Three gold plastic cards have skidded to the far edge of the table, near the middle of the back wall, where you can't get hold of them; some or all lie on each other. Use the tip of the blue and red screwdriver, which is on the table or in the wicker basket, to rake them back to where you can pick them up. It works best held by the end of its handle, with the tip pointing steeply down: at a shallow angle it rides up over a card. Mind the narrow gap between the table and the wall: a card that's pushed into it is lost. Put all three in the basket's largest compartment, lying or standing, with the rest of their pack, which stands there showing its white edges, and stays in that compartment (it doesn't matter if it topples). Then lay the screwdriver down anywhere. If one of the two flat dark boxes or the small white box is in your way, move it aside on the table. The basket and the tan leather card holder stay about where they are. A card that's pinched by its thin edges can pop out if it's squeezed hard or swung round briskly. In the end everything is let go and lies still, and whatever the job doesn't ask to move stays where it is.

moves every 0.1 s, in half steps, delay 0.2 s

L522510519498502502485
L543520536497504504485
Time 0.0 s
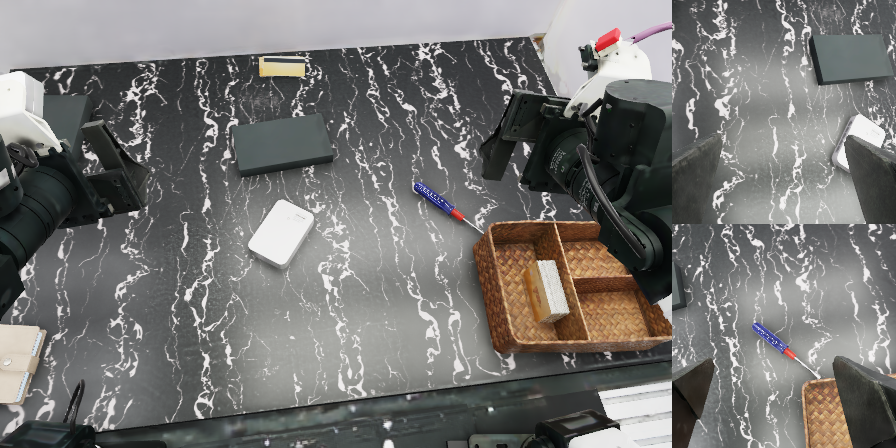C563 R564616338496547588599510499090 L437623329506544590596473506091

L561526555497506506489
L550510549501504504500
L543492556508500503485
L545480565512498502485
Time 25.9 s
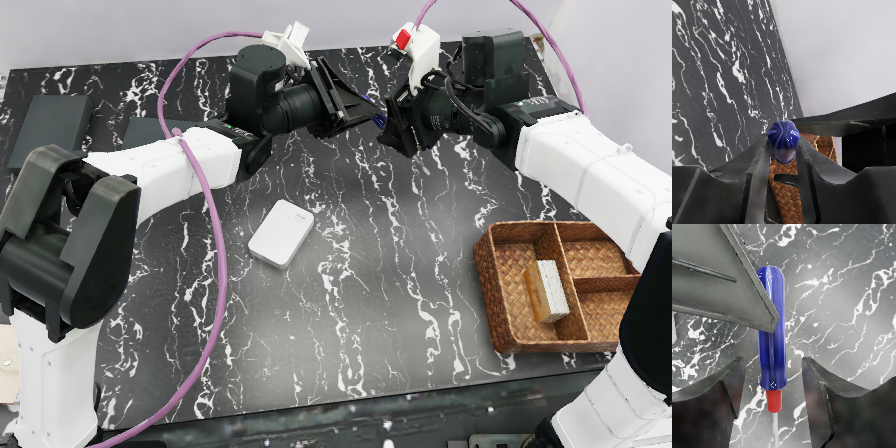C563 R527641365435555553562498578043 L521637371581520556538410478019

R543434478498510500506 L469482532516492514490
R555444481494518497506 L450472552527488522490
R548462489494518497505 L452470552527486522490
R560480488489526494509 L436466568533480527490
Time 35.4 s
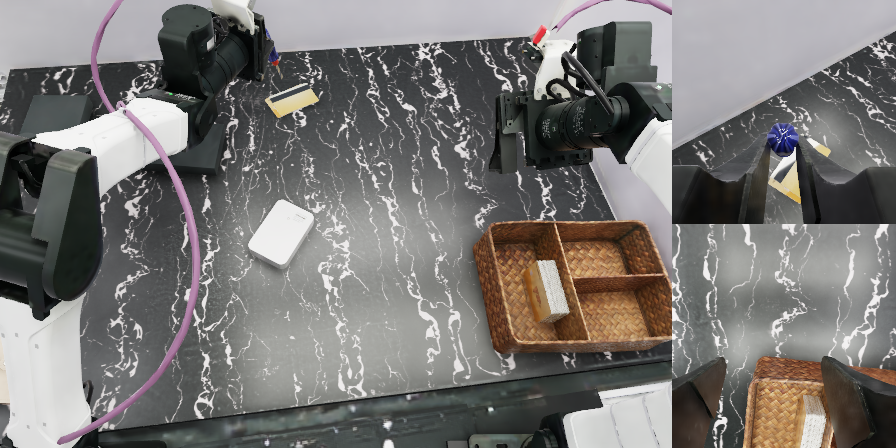C563 R573637349489582557598500519072 L479635404542513590590499457019

L499510504
L500510502
L500510502
L500508502
L499508504
L499508504
L499508504
L500508502
L500506502
hold
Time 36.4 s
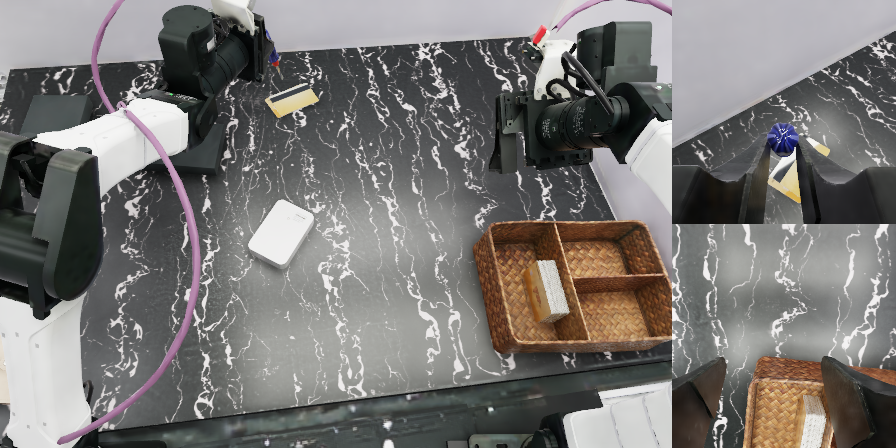C563 R573637349489582557598500519072 L479636404542513590590499457019

hold
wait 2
L503508519493500505490
L507516535484500510490
L513522550476498513490
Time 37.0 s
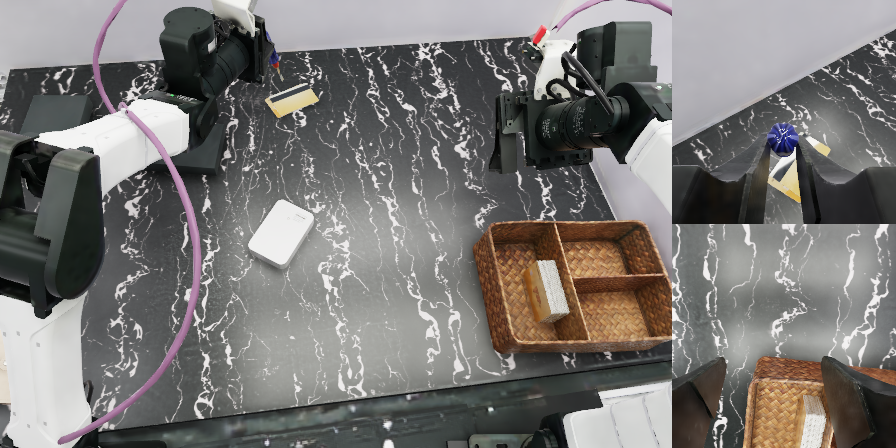C563 R573637349489582557598500519072 L479636406542514590590498457019

L513526552470498516490
L510532544467498518490
L509544538463498521490
L505558521467500520490
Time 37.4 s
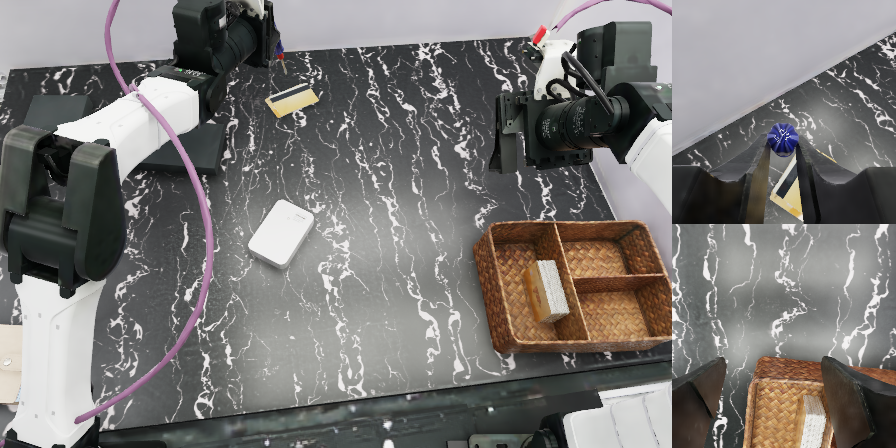C563 R573637349489582557598500519072 L481637416541522588591498458019

L503568506469500518490
L501570490474502515490
L503556490482502512490
L503540492486502510490
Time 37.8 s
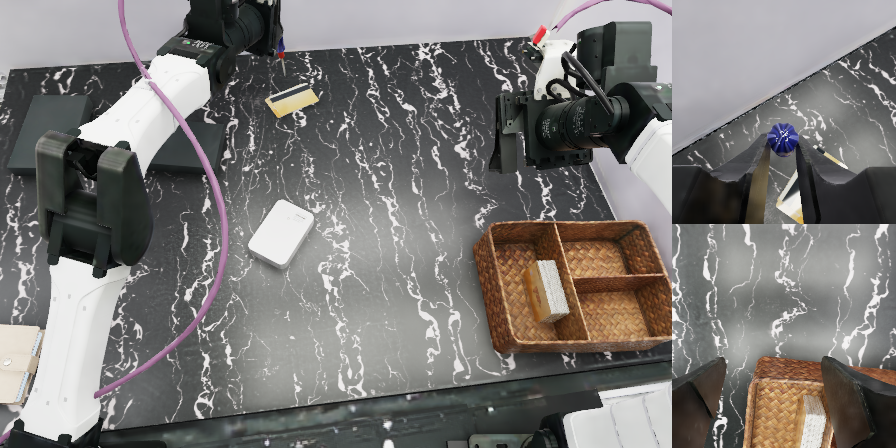C563 R573637349489582557598500519072 L482644420539533586591497459019

L503546492486502510490
L503544490486502510490
L502544484486502510490
L506536473484504512490
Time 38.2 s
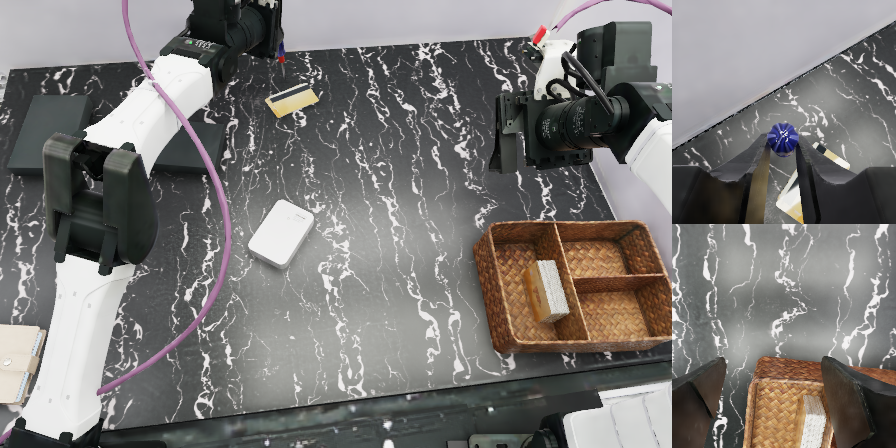C563 R573637349489582557598500519072 L482644420539533586591497459019

L509530463484504512490
L516528446482506514490
L522526428478508513490
L531528409474512515490
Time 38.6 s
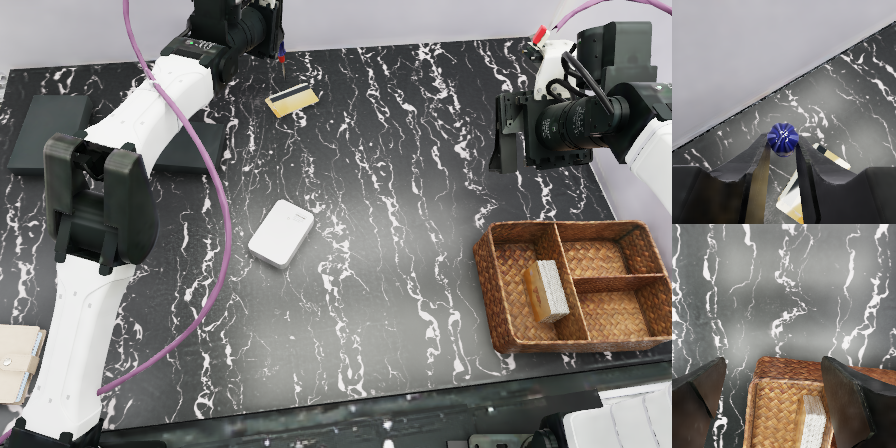C563 R573637349489582557598500519072 L482644420539532586591499459019

L538528400472514514490
L543530397472514514490
L543530395472514514490
L540532399472514514490
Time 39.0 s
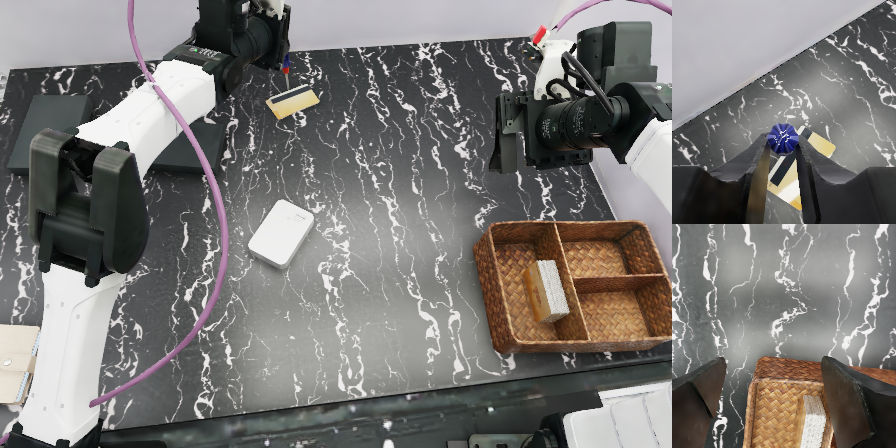C563 R573637349489582557598500519072 L487644409541538583589500455019

L534532402472514512490
L531532405474512513490
L527534405474512513490
L530534403474512513490
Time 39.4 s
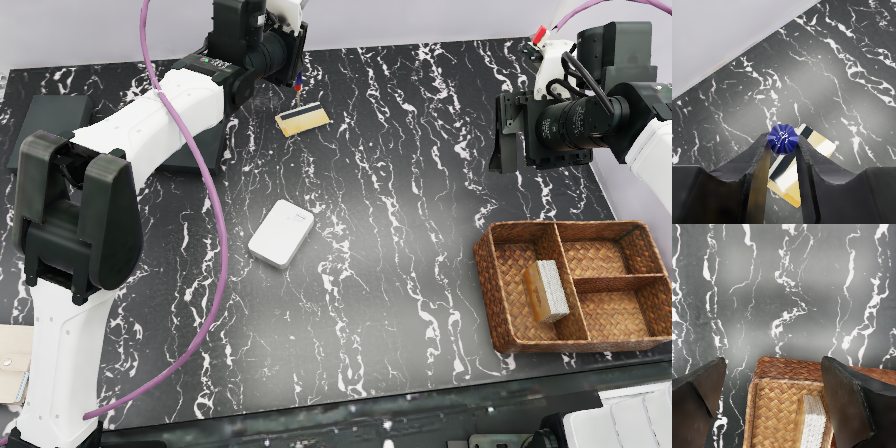C563 R573637349489582557598500519072 L492644401544541580587501451019

L532536401472514512490
L529536405474514511490
L527538409474512511490
L525538405474512511490
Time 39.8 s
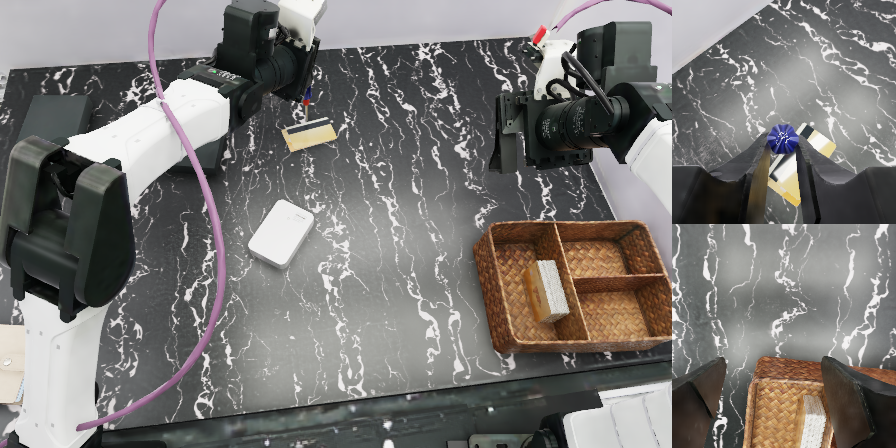C563 R573637349489582557598500519072 L497644393547544577585502447019

L530540403472514510490
L532542397472514510490
L535542396472516512490
L523524410477512509490
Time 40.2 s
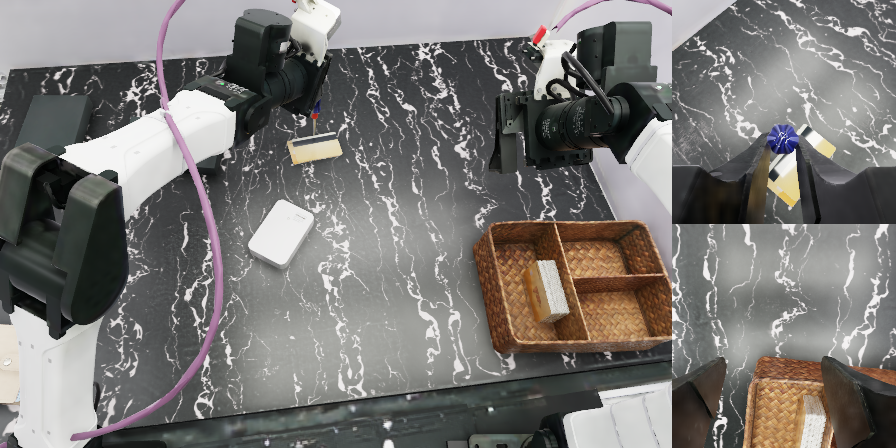C563 R573637349489582557598500519072 L502644384550546573582503443019

L508506426479510505490
L494472439486506500490
L485436445493506495490
L489438452495504495490
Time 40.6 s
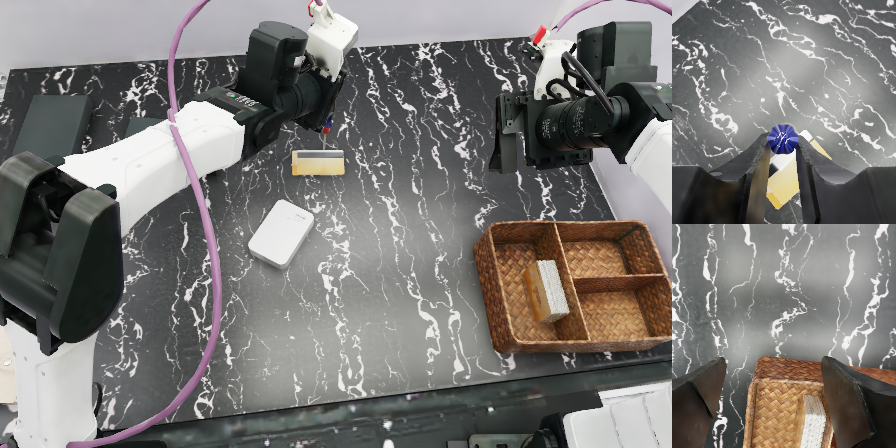C563 R573637349489582557598500519072 L504644378551549570580502440019

L493440463499504496490
L498452473
L497470475
L497474477
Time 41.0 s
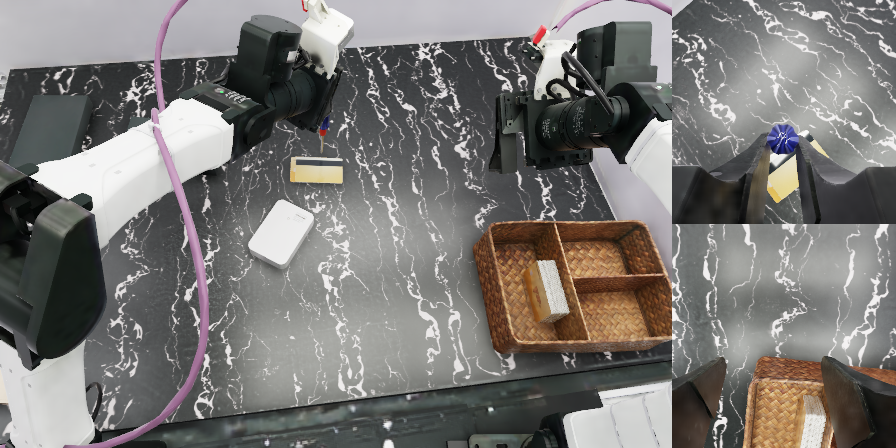C563 R573637349489582557598500519072 L504639376552549570580501440019

L499474478
L499472480
L502476486
L503486492
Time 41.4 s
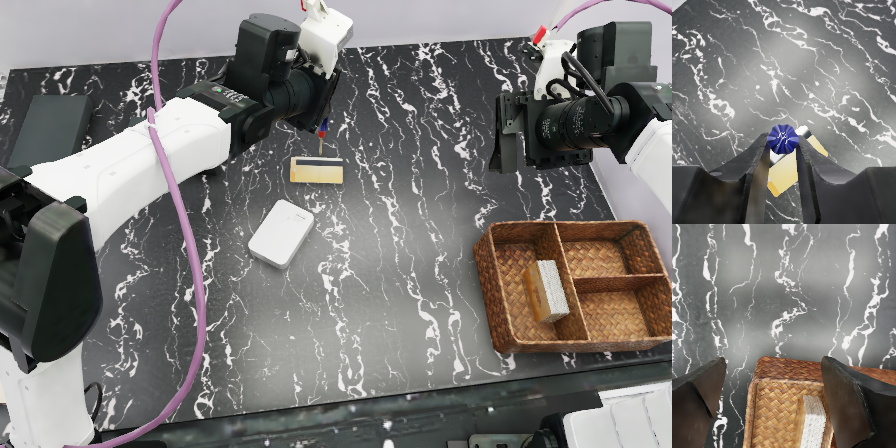C563 R573637349489582557598500519072 L503637374552550569580500440019

L505500497
L504510499
L502510500
L502508502
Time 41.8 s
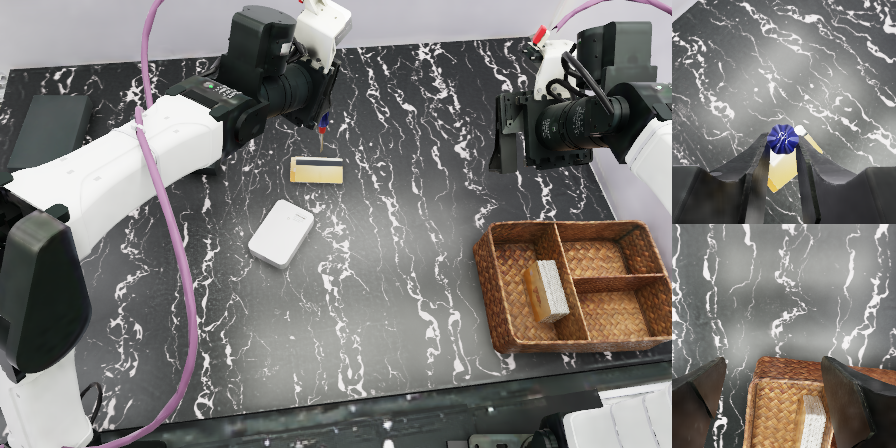C563 R573637349489582557598500519072 L503635373553549569579500439019

L500508502
L500508502
L500508502
L500508502
L500506502
L500506502
L500506502
L500506502
L500504502
L501502504
L501502504
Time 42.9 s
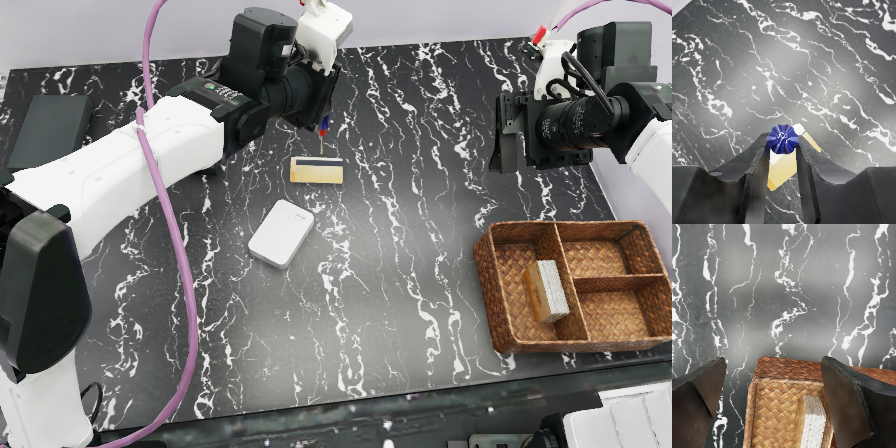C563 R573637349489582557598500519072 L503635372553549569579500439019

L501502504
R479508507500488500500 L479486489504490499490
R456514512502476500500 L459468476510480497490
R443520516502468500500 L444454468512472498490
R427526520502460502500 L430416464523464495490
R418528521502454502500 L427386472534460491490
R425524520501458504500 L431394476534462491490
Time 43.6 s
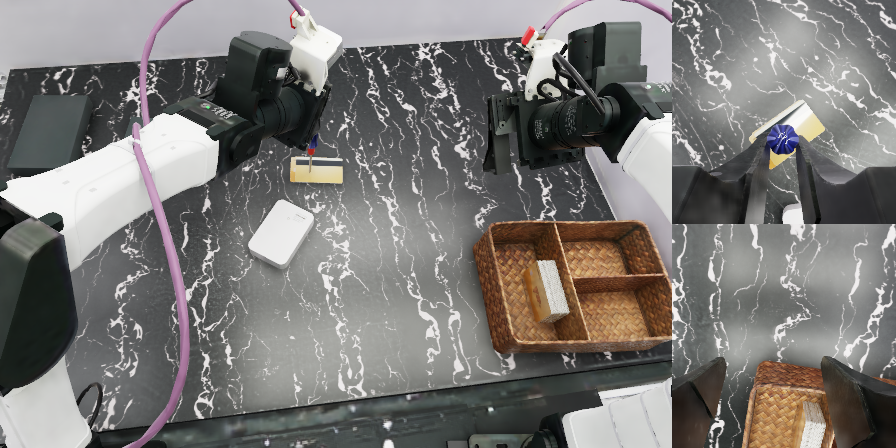C563 R569639351485582556596499528072 L497640367546553571583501445019

R416522523503452505500 L424416479532460490490
R410518526505448505500 L422436479527458492490
R424506526507458505500 L435456485521466495490
R421500527509458507500 L430452482523464495490
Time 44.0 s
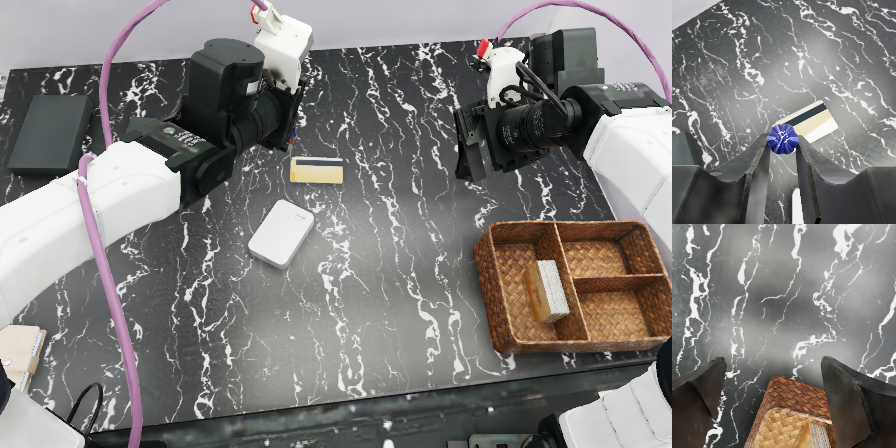C563 R558647352472583548588501548072 L486631361534542584592505461019

R423494530511458508500 L422446481527462494490
R423492532511458508500 L418450477525462493490
R415498531509456507500 L411450475527460494490
R414502526507454507500 L406448481529458492490
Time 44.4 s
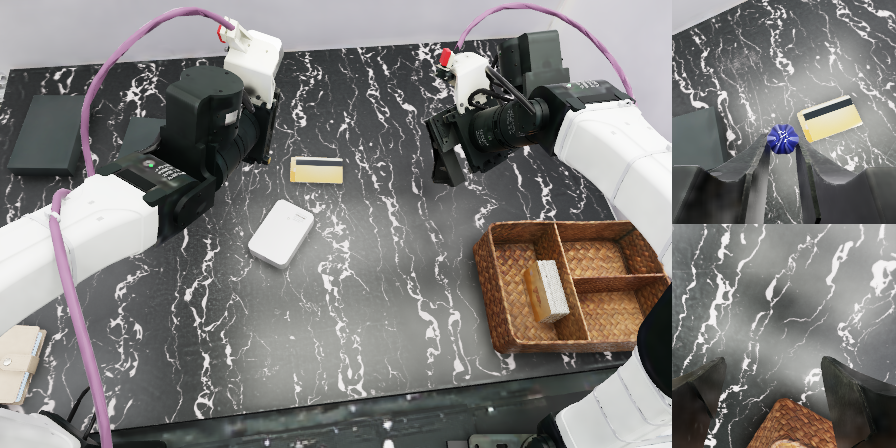C563 R551649355464582545579501561072 L478630357523538590596507473019

R418500523507456507500 L406460481527460494490
R423500520507458507500 L400466480527458494490
R427498516507460507500 L393466483527456492490
R431496515505464507500 L389470483527456492490
